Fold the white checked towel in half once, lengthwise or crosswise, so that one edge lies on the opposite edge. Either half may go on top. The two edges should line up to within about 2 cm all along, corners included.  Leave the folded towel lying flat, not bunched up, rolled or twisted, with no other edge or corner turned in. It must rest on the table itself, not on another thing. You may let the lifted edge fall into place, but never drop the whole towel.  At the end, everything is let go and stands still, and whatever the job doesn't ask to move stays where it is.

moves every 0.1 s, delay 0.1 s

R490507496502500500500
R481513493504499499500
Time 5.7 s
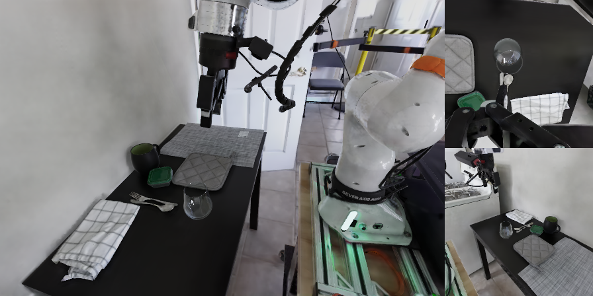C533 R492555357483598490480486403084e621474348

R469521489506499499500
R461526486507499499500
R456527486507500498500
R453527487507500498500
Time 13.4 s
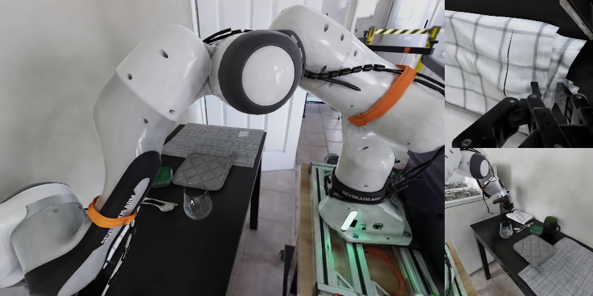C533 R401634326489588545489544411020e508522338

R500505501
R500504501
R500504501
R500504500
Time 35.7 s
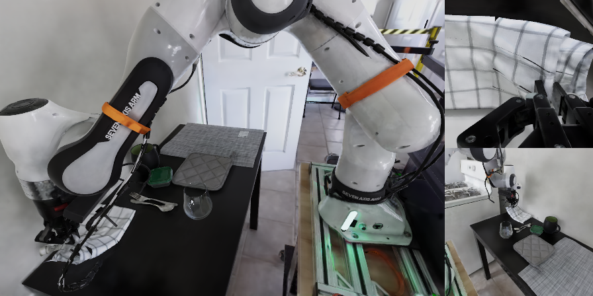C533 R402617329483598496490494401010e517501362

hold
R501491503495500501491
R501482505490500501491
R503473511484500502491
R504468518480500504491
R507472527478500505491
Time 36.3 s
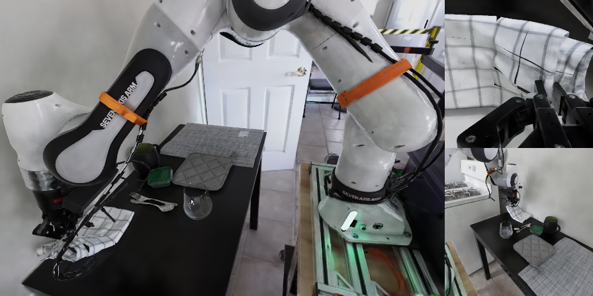C533 R401613330483598487490485402010e518500366

R509479532477501506491
R511489534477501507491
R510496533476502507491
R509503530476502507491
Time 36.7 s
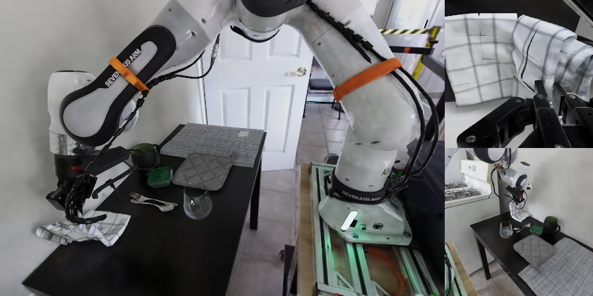C533 R403607340480592466490463407010e523499380

R506508528476502507491
R503511526477502507491
R501512524477503507491
R499512522479503506491
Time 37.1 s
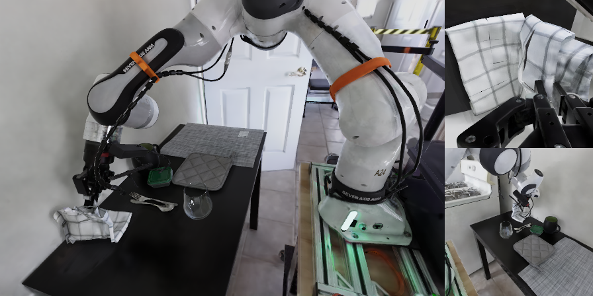C533 R406610352476580445491442419010e528506397

R498512519481502505491
R497507512486502504491
R495504508488501504491
R495502506490501503491
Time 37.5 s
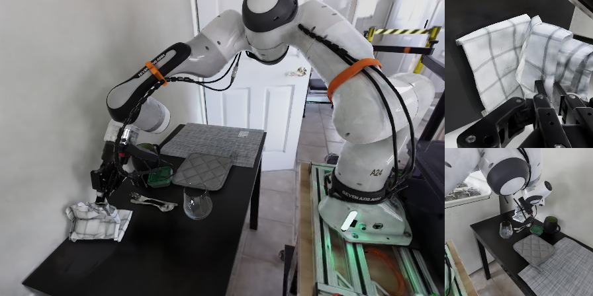C533 R407614357473571435492431428010e530513407

R496501506492501502491
R496501507493501502491
R496501506494501502491
R497501505495501502491
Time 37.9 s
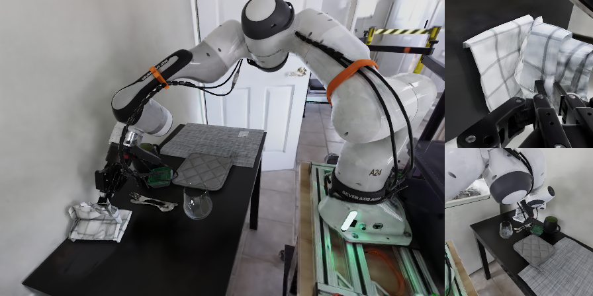C533 R407617359472567431493427432010e531518410

R497503505495501502491
R498504505495501501491
R498502504496501501491
R498500503497501501491
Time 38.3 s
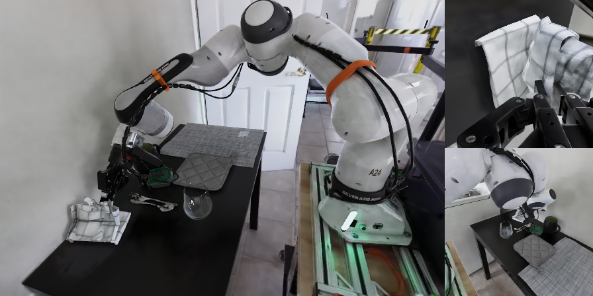C533 R407619360472565429493425434010e531521411

R498498502
R498496502
R498495502
R498495502
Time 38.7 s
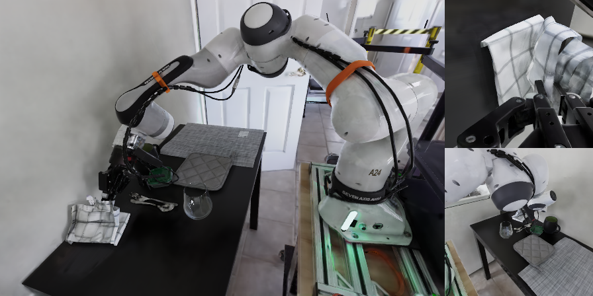C533 R407619360472564428493424435010e531522412

R499496501
R499497501
hold
hold
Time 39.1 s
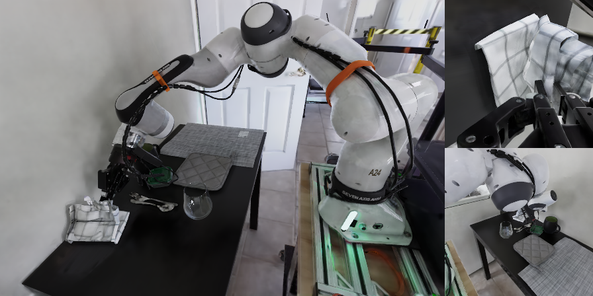C533 R406618361471563428493423436009e531522412

hold
hold
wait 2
R501503503500500500514
R501506506501500500506
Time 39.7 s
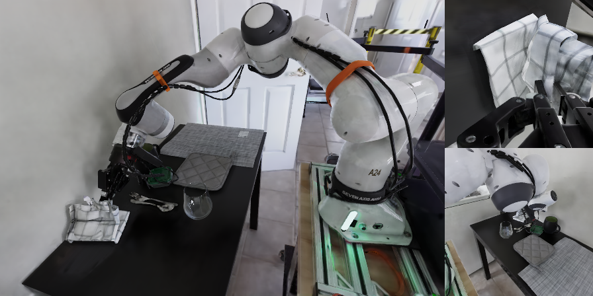C533 R406618361471563428493423436010e531523412

R501509508501500500512
R501511510502500500500
R502513512504500499506
R502515514505500499500
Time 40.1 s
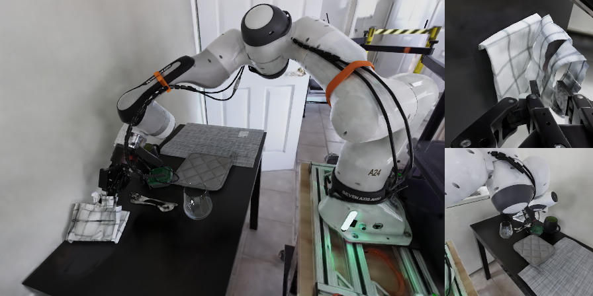C533 R406620362470562428493423436022e531523413

R502515515506499499500
R502515516508499499500
R504506518509499499506
R507498521511499498506
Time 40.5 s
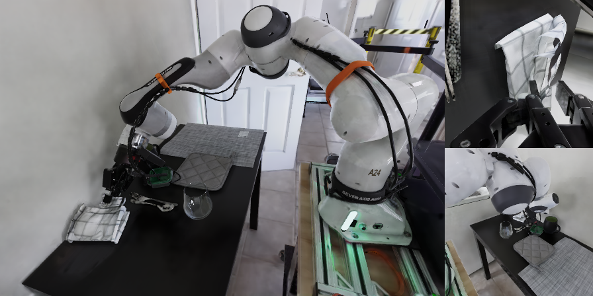C533 R407622366470564429493424435025e532523413

R510488522513499498509
R513481524515499497505
R517473517519498495514
R520467510523498493510
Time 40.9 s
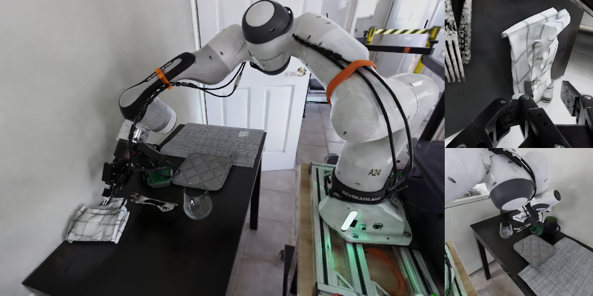C533 R406617370469568433495429430037e532518411

R522462503526498491518
R522460501529499490510
R521465502527499491515
R520470505525500492506
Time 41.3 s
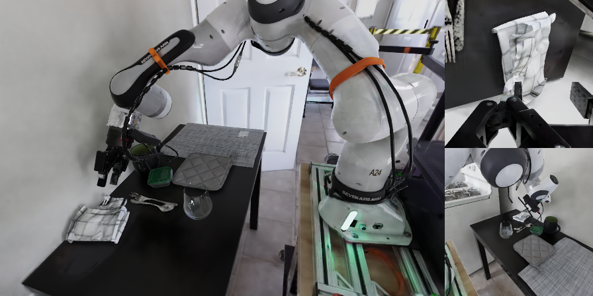C533 R408607369474578444495441420054e534506405

R518483509519501494505
R516494512513502495500
R513502513509502496500
R511505512507502497500
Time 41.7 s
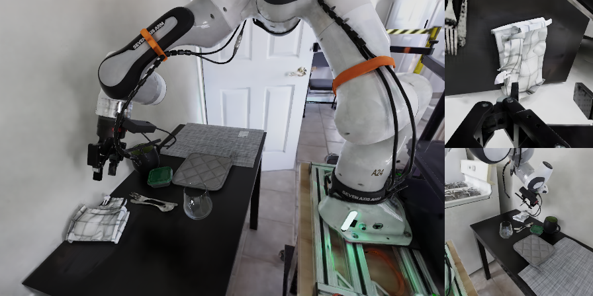C533 R411600368478586455494452412060e535496396

R508505510506502497500
R507504508506502497500
R506502505505502498500
R504499503504501499500
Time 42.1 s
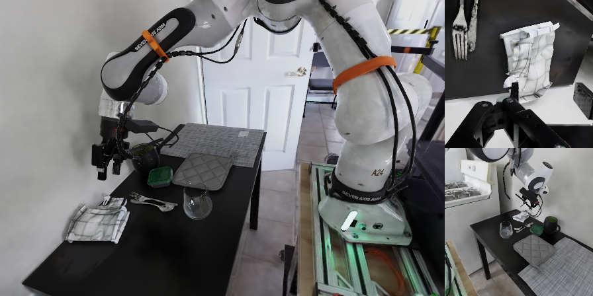C533 R412602370479588458491455411060e535495395

R502498501
hold
hold
R499502500
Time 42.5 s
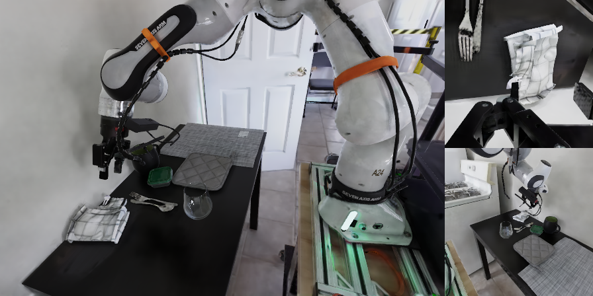C533 R413601370480589460491458410060e536493394

R498502500
R498502500
R497501499
R497501499
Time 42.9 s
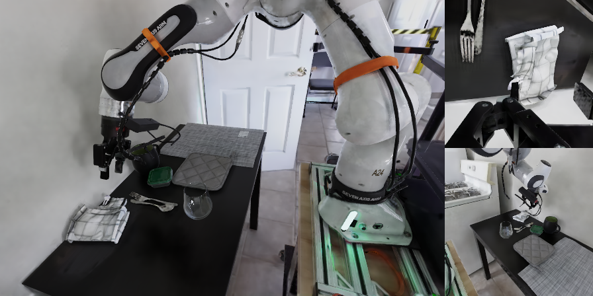C533 R414601371480590460491458410060e536493393

R497501499
R497501499
R498501499
R498501499
R498501499
R498501499
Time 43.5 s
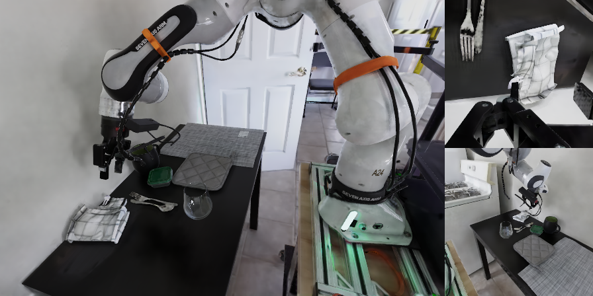C533 R413601371479589460490458410060e536493394

hold
hold
R499498499
R499498499
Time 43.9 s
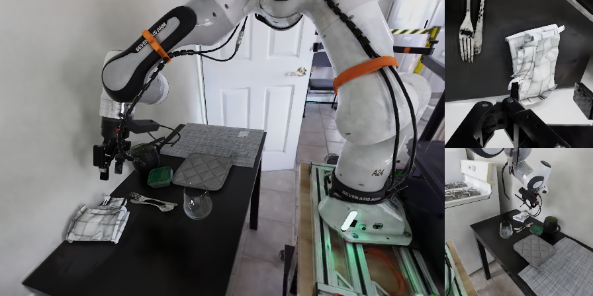C533 R413602371479589460490458410060e536494394

R499498499
R499498500
hold
hold
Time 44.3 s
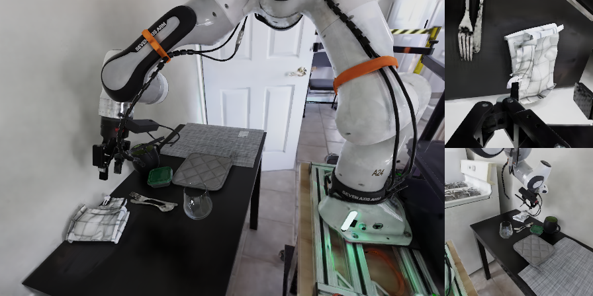C533 R413601370479589460491458410060e536494394

done
